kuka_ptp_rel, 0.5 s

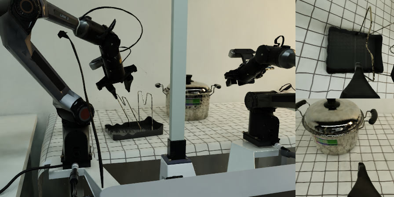R joints -3 13 -14 4 35 -5, 174 -303 192, 86 -3 -51, -3 -100 0, 44. L joints -58 54 -31 29 42 -90, 181 140 171, 54 -28 -79, 14 -90 41, 44. Camera -736 299 326, 95 -26 -19, -27 -96 1

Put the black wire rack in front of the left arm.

R: GRIP(44.1)
L: PTP_REL {A1 5.36, A2 9.34, A3 3.66, A4 7.88, A5 -14.21, A6 -6.18}
L: GRIP(43.9)
